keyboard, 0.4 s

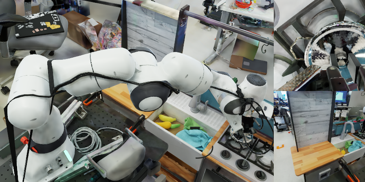R 480 978 729, 14 99 5, -27 -1 96, 17. Camera 1061, 0 70 71, 100 0 0

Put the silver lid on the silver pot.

> x17
